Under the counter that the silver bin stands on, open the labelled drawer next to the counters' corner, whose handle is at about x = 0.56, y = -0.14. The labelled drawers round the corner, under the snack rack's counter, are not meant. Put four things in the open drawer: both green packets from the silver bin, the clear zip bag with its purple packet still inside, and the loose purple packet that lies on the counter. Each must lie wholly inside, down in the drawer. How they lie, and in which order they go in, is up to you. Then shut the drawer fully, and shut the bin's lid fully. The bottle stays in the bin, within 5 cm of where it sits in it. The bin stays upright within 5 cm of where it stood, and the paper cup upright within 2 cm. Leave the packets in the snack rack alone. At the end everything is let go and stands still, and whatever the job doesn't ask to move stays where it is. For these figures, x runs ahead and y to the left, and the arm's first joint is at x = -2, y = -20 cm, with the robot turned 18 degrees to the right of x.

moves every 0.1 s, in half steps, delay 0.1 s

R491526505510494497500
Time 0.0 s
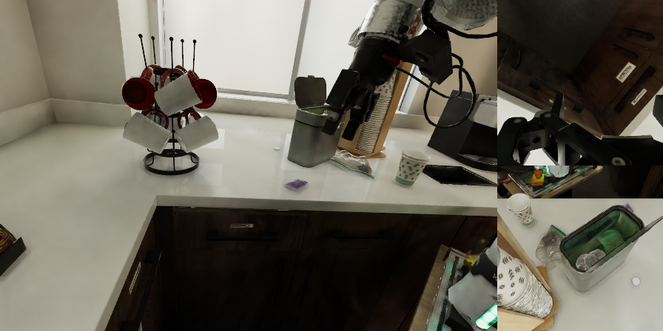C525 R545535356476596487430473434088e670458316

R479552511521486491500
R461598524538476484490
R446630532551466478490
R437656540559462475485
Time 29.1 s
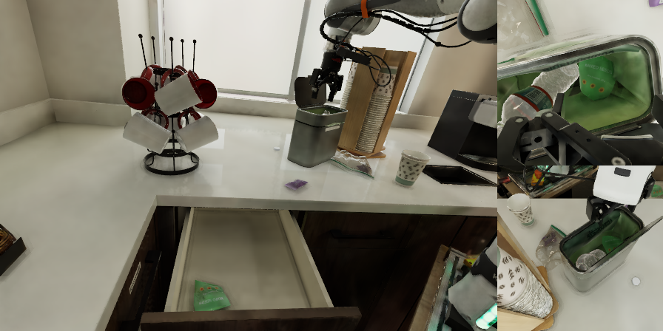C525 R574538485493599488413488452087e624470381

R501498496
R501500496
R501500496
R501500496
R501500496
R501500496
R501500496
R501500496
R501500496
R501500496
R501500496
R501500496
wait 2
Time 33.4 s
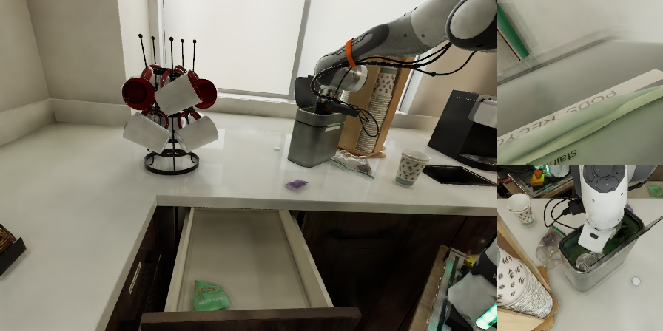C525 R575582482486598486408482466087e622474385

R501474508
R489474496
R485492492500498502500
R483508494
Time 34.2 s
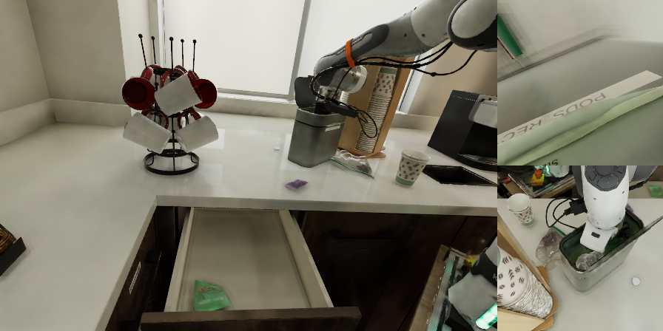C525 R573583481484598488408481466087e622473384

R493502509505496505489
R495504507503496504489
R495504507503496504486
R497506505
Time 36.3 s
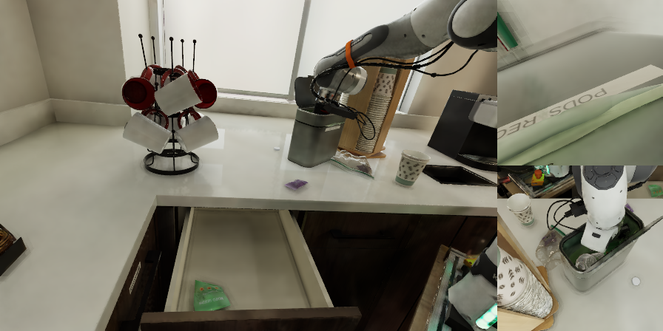C525 R572583482482598490409480463067e622473383

R530392510504484487490
R529362506506480483490
R527348504507478479490
R522336501507482479490
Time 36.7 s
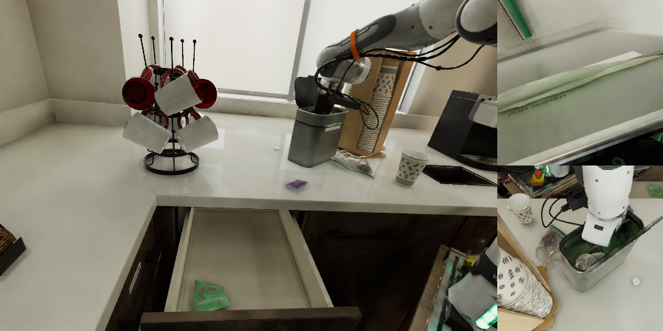C525 R574569484487599492412485455067e624470381

R518330501507486481490
R512330496508494483490
R509332495508498483490
R487364466508504483490
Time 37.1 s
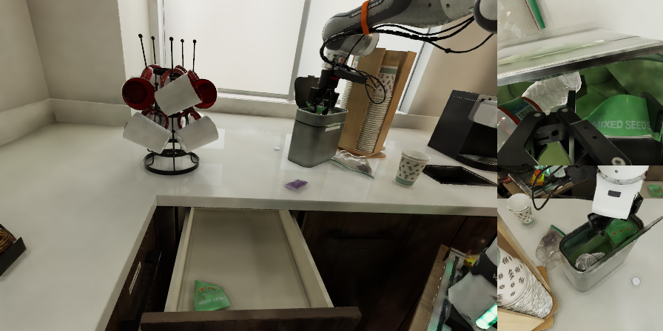C525 R573547483491600495416490447066e626466375

R465394439506508483490
R435438403506510483490
R417470375506512485490
R412502357504512487490
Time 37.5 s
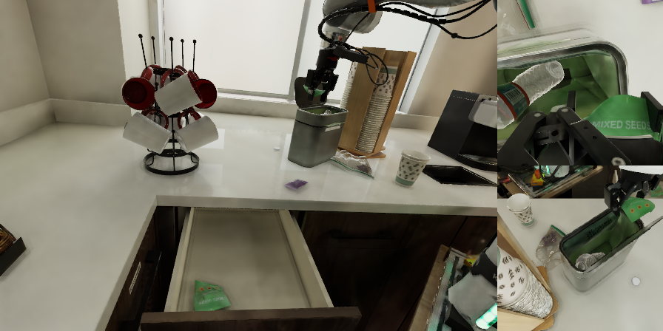C525 R562536472494600498415494447066e626463369

R413522353506514489490
R424542360507514491490
R431558365507514493490
R438570372507514495490
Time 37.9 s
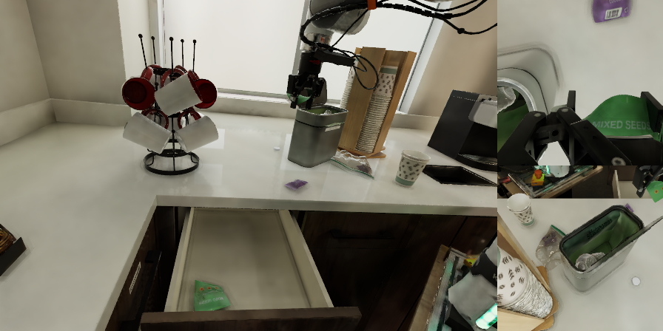C525 R545544449496600497414495449066e625460361

R441578375506514497490
R441580377506514497490
R438580380506514497490
R434578380506514499490
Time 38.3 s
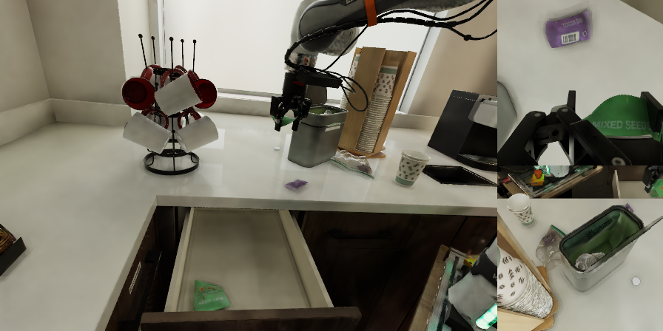C525 R533559429496600496412495452066e623459356

R428578383506514499490
R424580386506514499490
R419584389506514499490
R415588391504512499490
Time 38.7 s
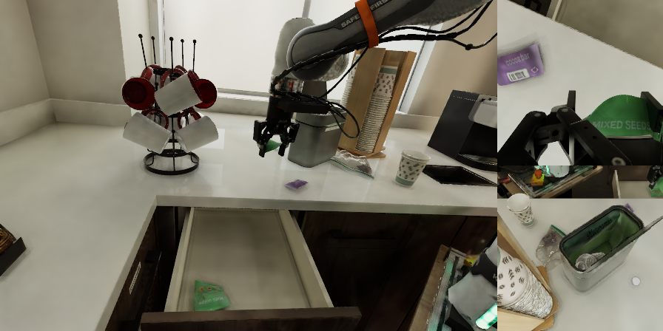C525 R521573408495600496411494455066e619460354

R411590392504512499490
R409592394504512499490
R405592395506512499490
R406600399506512501490
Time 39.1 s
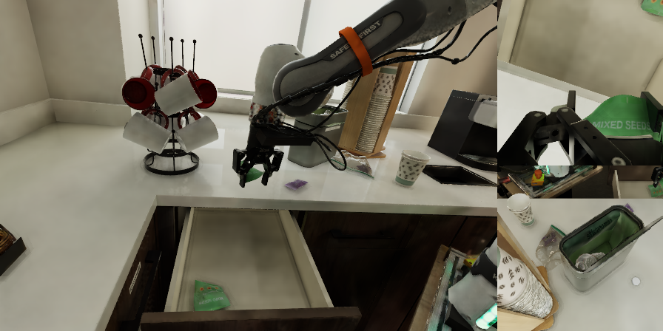C525 R509588388494600495410492458066e610464354

R405606403506512501490
R411616420504512501490
R418622437504510499490
R427628460504510499490
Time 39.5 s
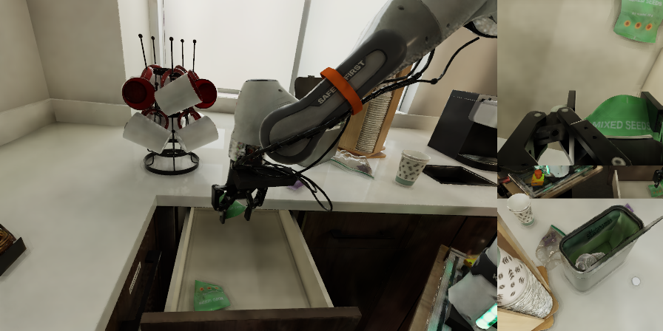C525 R500606370492600495409491460066e598472354

R436630477504508499490
R447632494506508499490
R454632505506506499490
R462612514508506499490
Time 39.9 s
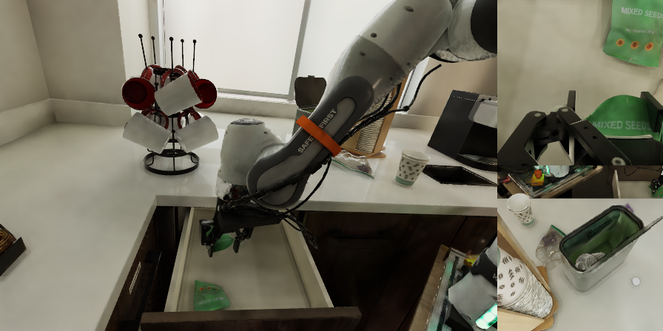C525 R496624365492600494408491462066e588481355

R464592517508506499490
R466554519508506499490
R466524519506504501490
R468502519506504501517
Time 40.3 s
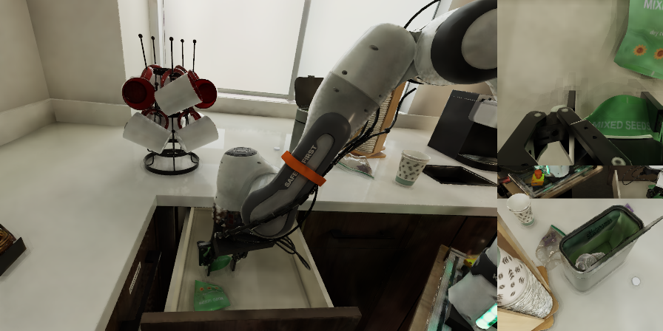C525 R495639364493600495408491462066e581491356

R472492518506504501517
R476490518506504499517
R478492517506504499511
R484496513506504497500
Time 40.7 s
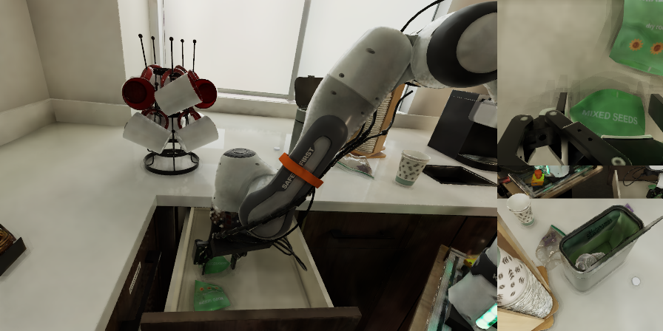C525 R492638365491599496408490463083e580492356

R491500507
R498504502
hold
hold
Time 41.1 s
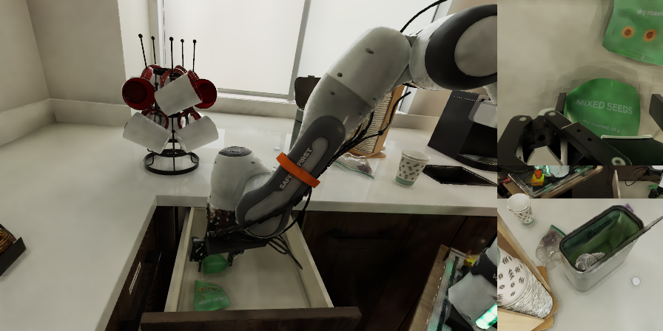C525 R491638366492600498407492464083e580493355

hold
hold
hold
hold
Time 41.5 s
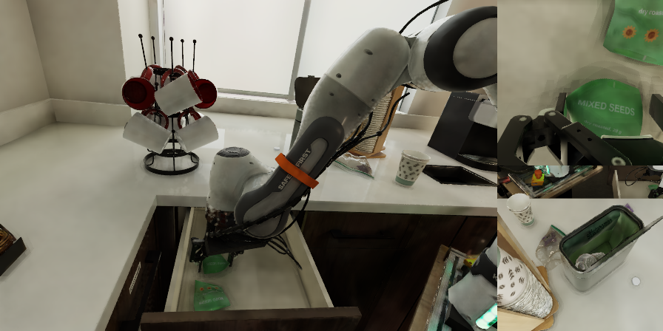C525 R491638366493600498407493464083e580493355

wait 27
R500470500
R500440500
R503392506
R506356511502498500500
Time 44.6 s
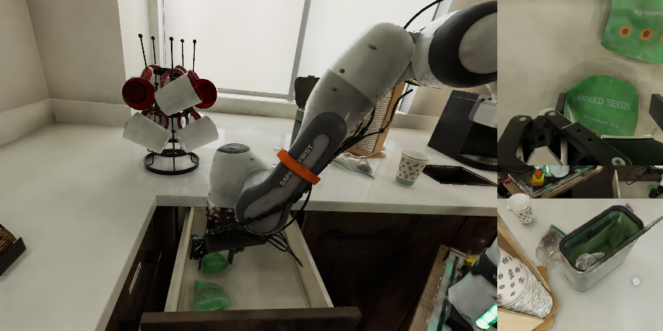C525 R491632367493600498407492464083e582489355

R515332534504496497495
R524322555507496495495
R535336586511494492489
R541352611515492492493
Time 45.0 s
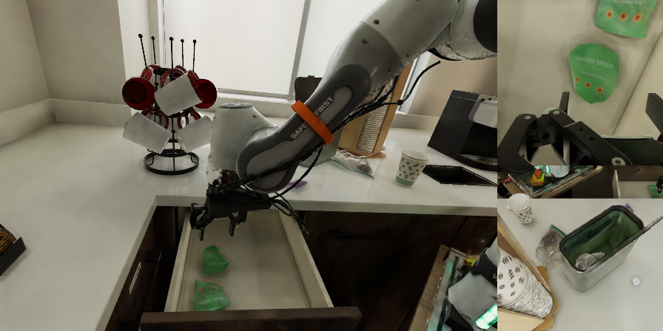C525 R492607374494600501408495462077e592477354

R546376633519490489486
R546392643519490489492
R540400648520490487486
R530400649520488487493
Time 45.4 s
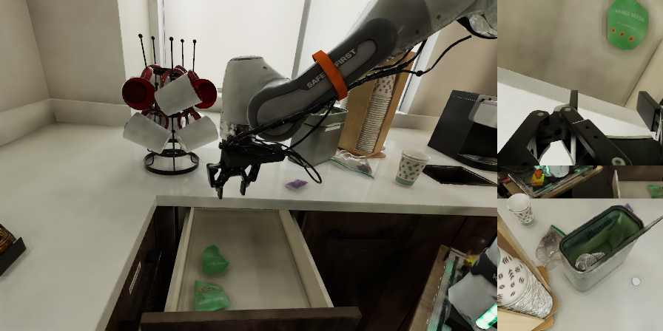C525 R500588394500599511409504459062e601469354

R524398650521488489486
R520396651521488489493
R521396653521488489486
R521396653520488487493
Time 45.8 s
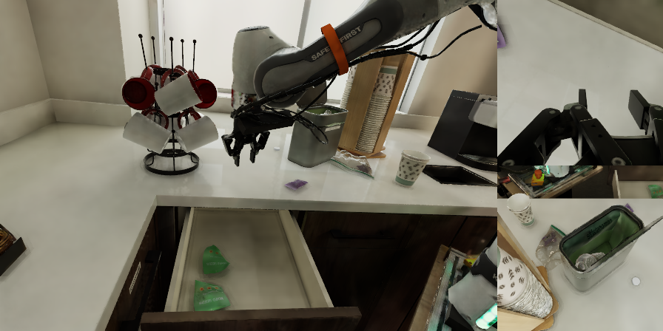C525 R507572417505598521412515455047e606467356

R519396653520488487485
R517396653522488487489
R515396653523488489484
R513398656522486487491
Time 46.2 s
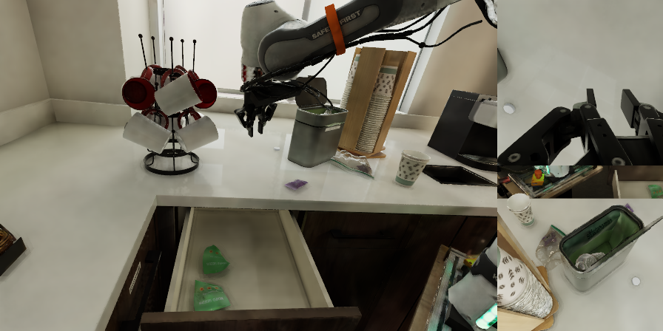C525 R513555440510594532415525454032e608466359

R511400656520486487485
R509402658520486487493
R506406663522488487486
R504408663522488487492
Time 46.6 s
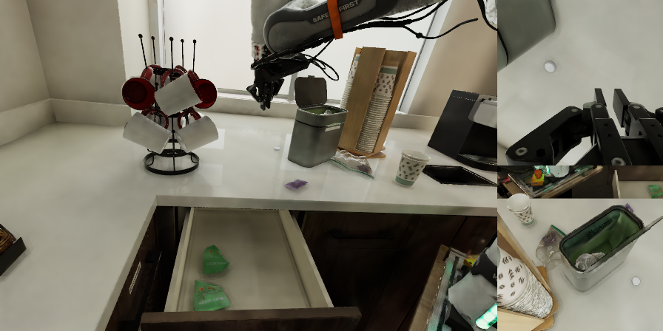C525 R520538462513590542419535452015e608468363

R512416664520488487488
R518422663520488487495
R533442655516490487493
R546460647513492490500
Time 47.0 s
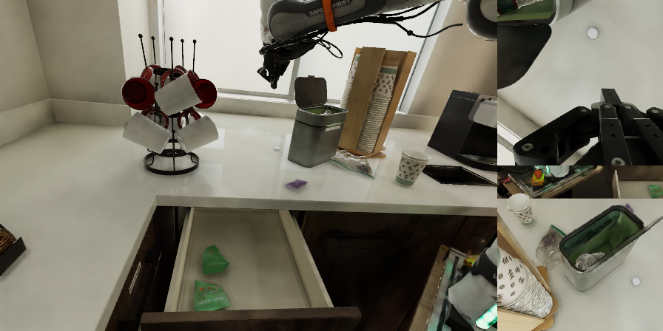C525 R528525485516585551423543453003e607471369

R560480631509492493500
R570494619505494495500
R568500575504492499500
R562504537504492501500
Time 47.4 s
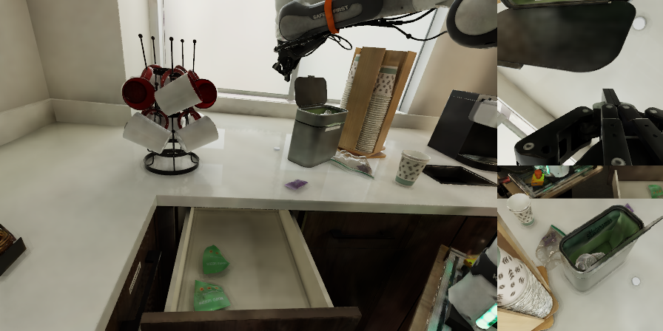C525 R544521502520583553425548454000e609473374

R553506488503492504500
R551506448503492504500
R554502425503492504500
R560502414503492504500
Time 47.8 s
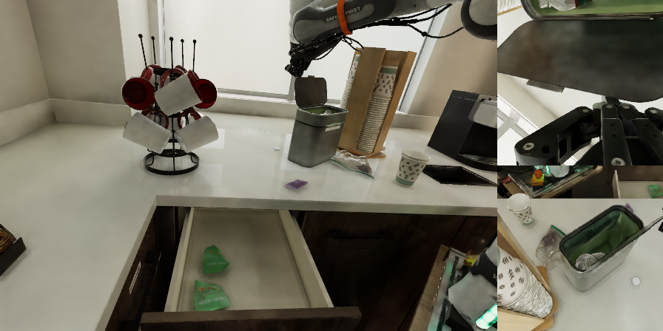C525 R554521501520582553426548453000e616468370

R565516405503496504500
R568528403
R565550407
R560566412501498506500
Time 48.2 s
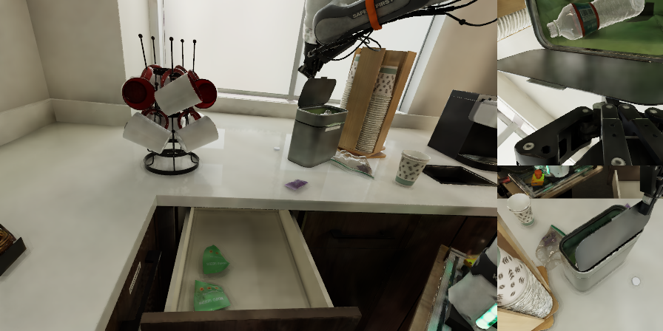C525 R565522490520582554427549453000e626459361

R547582424501496506500
R537590436501498506500
R521586454503498506500
R509576468503498506500
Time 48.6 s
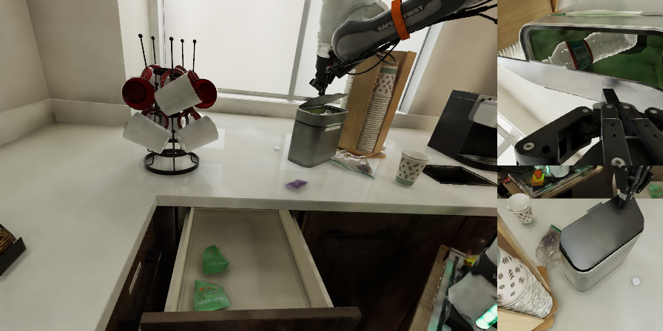C525 R573533480520582553427549452000e634456354

R499564480503498506500
R492556489503498508500
R488536498505498507500
R486522502505498507500
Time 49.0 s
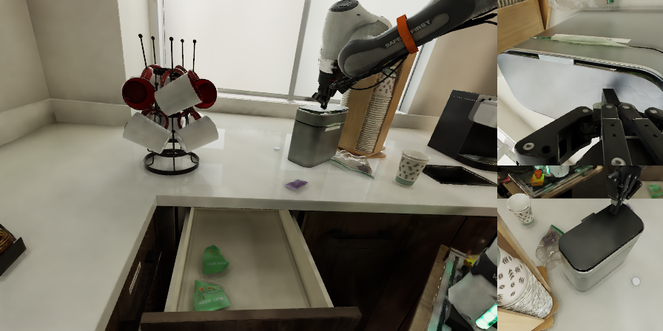C525 R575542477520583553427548451000e635455353

R484510504505500507500
R484510504503500506500
R485510506503500506500
R485510506503500506500
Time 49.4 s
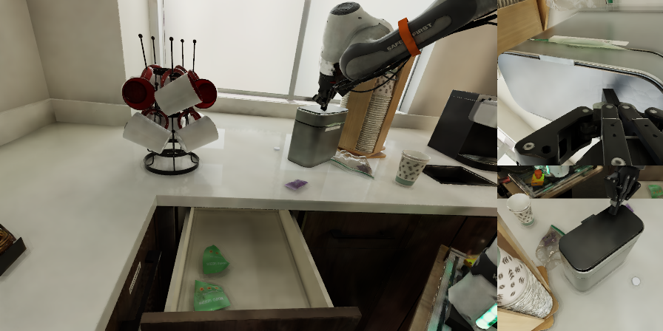C525 R575542477519582553427548452000e636455353

R485510506
R486510504
R488510502
R488510502
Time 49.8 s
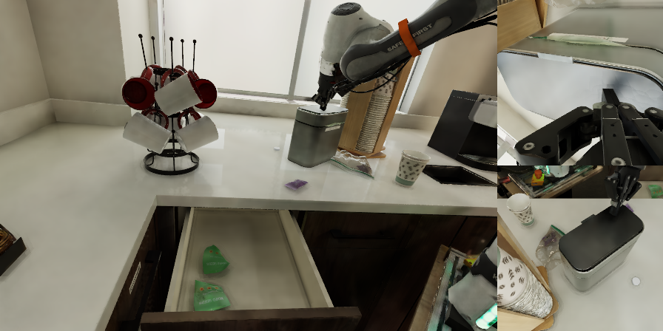C525 R574542477518582554426547453000e636455353

R490510501
R492510501
R492510501
R497484496
R501460492
R519434489494498501514
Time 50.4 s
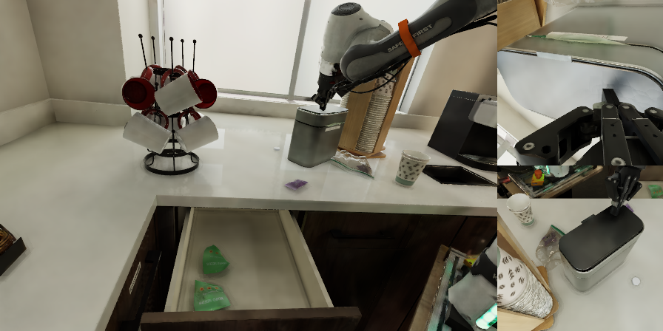C525 R574541477517582555426547453000e637455352

R536412484490496501505
R573432487478490503520
R601458489467486507511
R631504495455480509537
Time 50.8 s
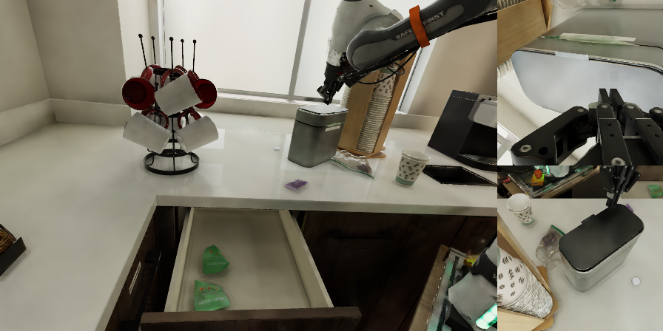C525 R581534477514585550426542448018e641454350

R649538498449478510527
R654556499445474512540
R649562498443472513538
R632570501447472514540
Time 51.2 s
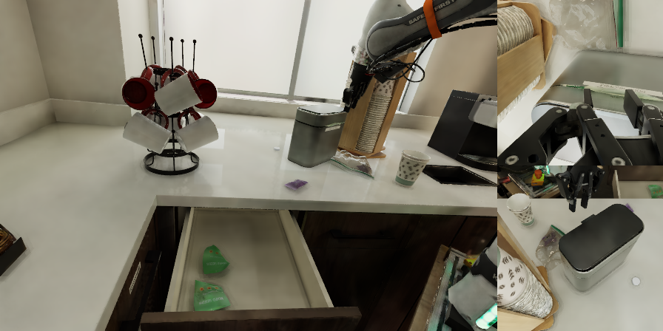C525 R606543476505596527429523433048e646454351

R614580507451474513536
R575586515463478510531
R544592522473482506521
R511580523482486505512
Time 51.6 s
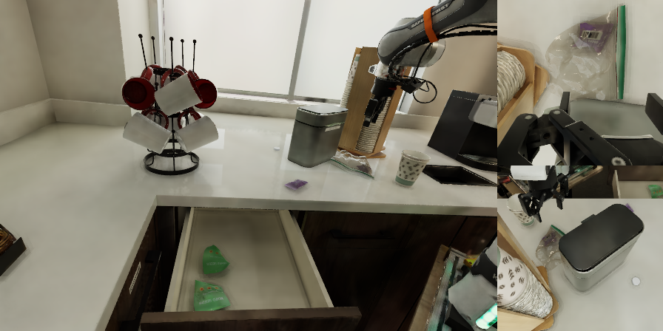C525 R624557475499600507434504425087e644455356

R493566521490488503500
R485534524496490503500
R484508527501492504500
R483490525501494506500
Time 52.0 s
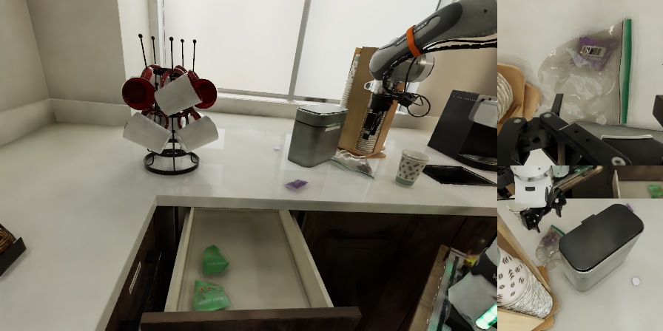C525 R625568475500600501436501424089e639457362

R483482525503494508500
R483480525503494508500
R485482522503494506500
R489486518501494504500
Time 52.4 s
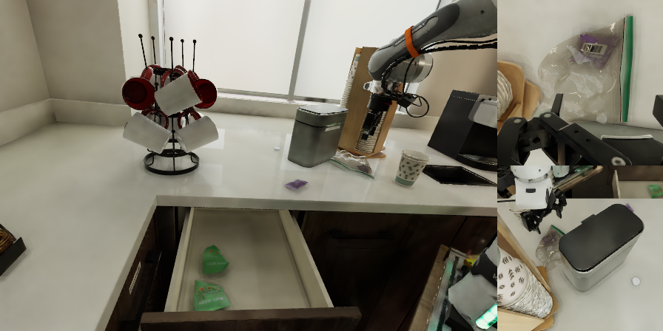C525 R624566476498600503436501423089e638458363

R494492511
R497500505
hold
R499502494
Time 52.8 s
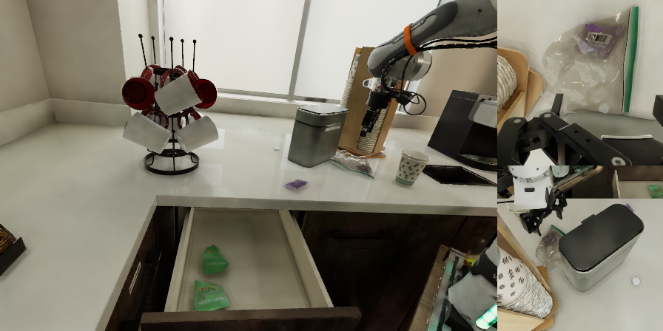C525 R623566479497600503438501422089e638458364

R499500494
R499496496
R501496496
hold
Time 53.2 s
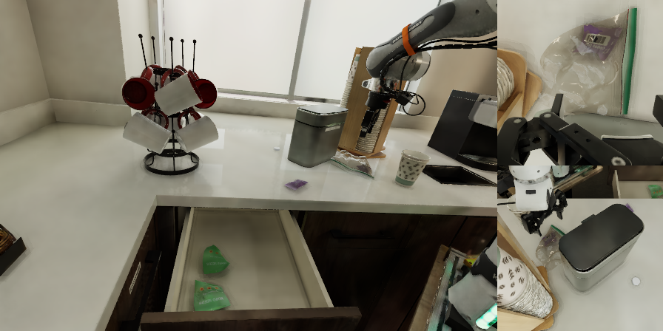C525 R623566478497600502438500422089e637458364

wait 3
R500528498
R497556496
R497596496500502500500
R498628502
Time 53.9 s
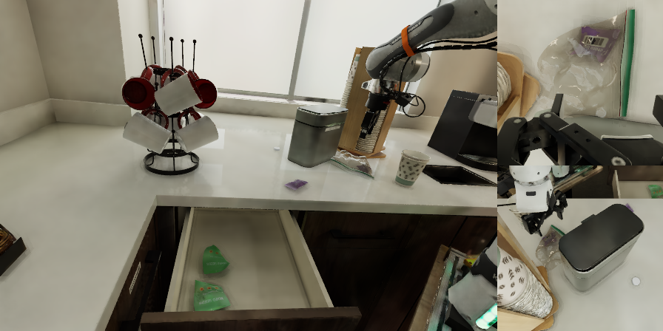C525 R623570477497600500437498422089e636459366

R501636506
R501630508
R501610510
R501590510
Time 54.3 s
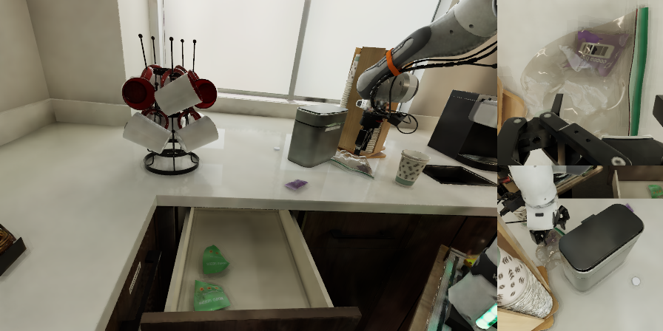C525 R622588476497600499437498423089e631463373

R501558510
R503532510506500499500
R503514508506500499460
R501504508506500499460
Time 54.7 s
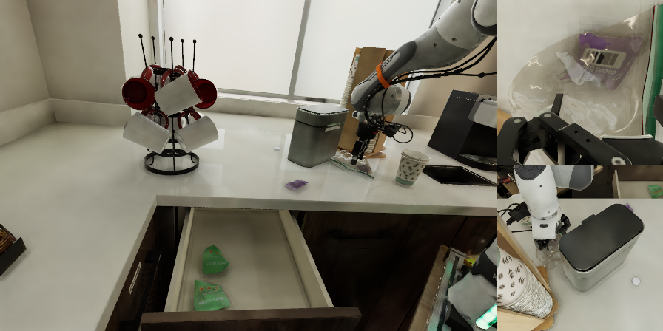C525 R622595476498600499437498423087e628466376

R501502510506500499460
R501502508506500499460
R501504506506500499460
R503508504504500499460
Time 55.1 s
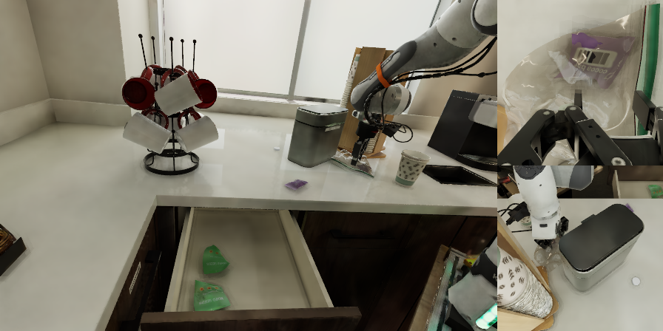C525 R622594477498600500437499423045e628466376

R504510501504500499460
R504510499504500499466
R502508500502500500477
R500504498502500500487
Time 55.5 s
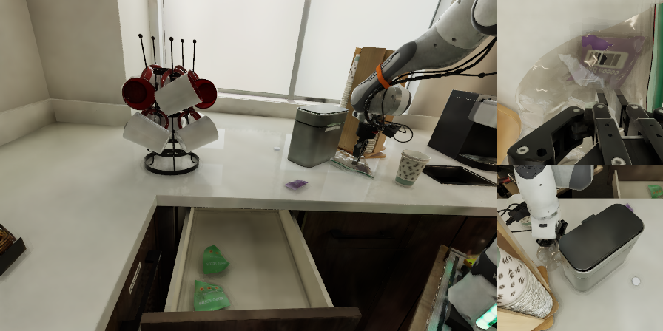C525 R623595478498600501437500423009e628466376

R500504498500500500491
R500504498500500500493
R502504498500500500494
R501504496500500500494
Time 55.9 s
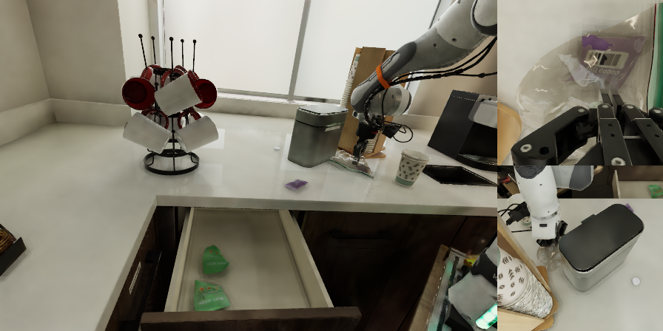C525 R623595478498600502437500423006e628466376

R499504496
R499504496
R499504496
R499502496
R499502496
R499502496
R499502496
R499502496
R501502496
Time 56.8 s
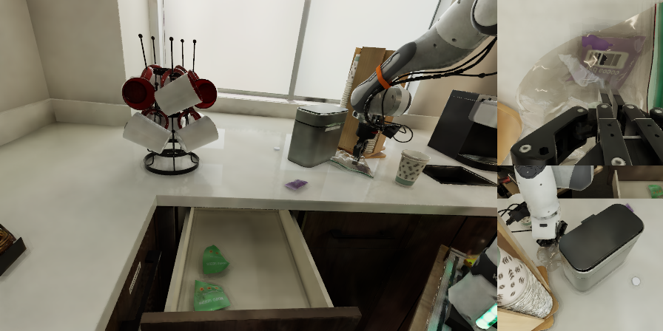C525 R622595478498600502437500423008e629465375

R501502496
R501502496
R501502496
R501502496
R501502496
R501502496
R501502496
R501502496
R501502496
R503480479
R505458463
R505428441
R509400424
R507394422
R505400422
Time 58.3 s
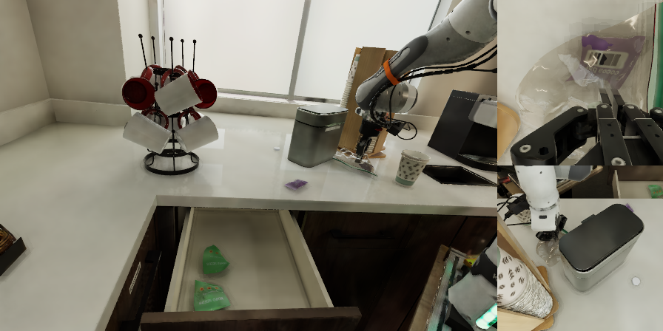C525 R623588473498600503438501422008e633461369

R505428439
R508454456
R510474470495504497493
R511484480495504495493
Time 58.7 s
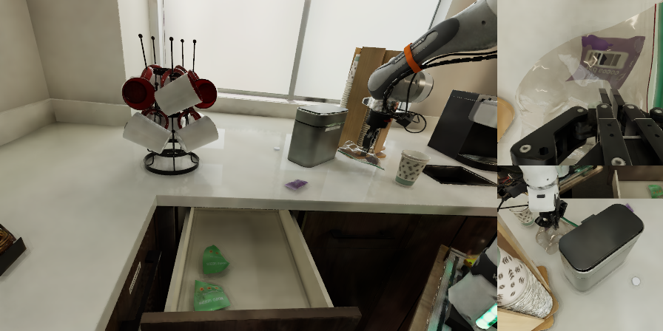C525 R623580466496600503438500422008e640457361

R506488489495504497493
R503490495
R502492500
R503494504
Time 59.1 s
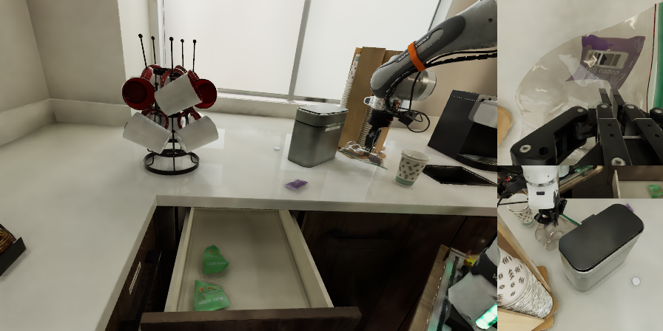C525 R624579464498600501437500423008e641456360

R501496504
R499498504
R499498504
R499500504
R499500504
R501500504
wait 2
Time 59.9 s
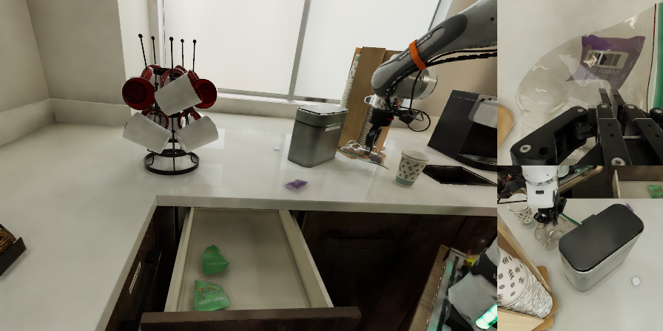C525 R624578465498600501436500423008e641456359

hold
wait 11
R477502481500496500493
R454502460500492500493
R414506426500486500493
